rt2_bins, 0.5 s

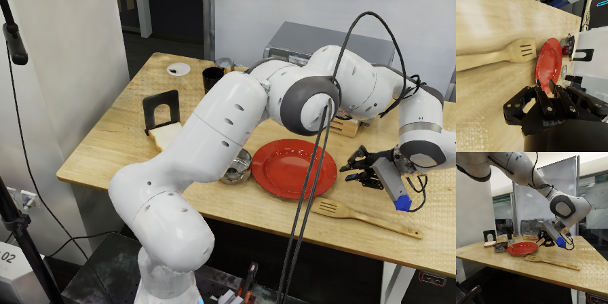R 530 -271 77, 10 74 -66, 11 65 75, 28. Camera -472 -346 1034, 67 29 -68, 40 -92 0

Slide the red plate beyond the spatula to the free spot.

0 128 129 118 129 128 127 172
